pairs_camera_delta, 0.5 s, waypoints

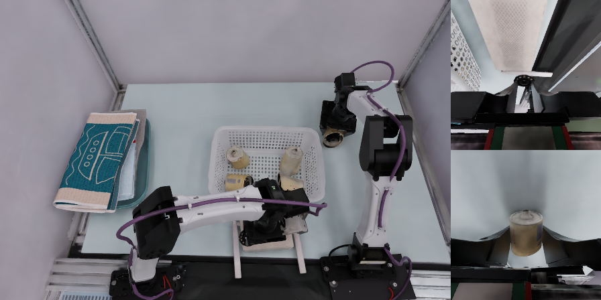R 387 -64 1116, 11 23 97, 98 15 -15, 63. L 69 241 869, 3 54 84, 13 83 -54, 33. Camera 959, -6 -53 -84

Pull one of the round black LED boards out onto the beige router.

R: position x=+5 y=+4 z=+2 rotation rx=-0.7 ry=+1.0 rz=+0.4 grip=-41 | L: position x=+9 y=+17 z=+27 rotation rx=+0.2 ry=+0.4 rz=-0.4 grip=-32
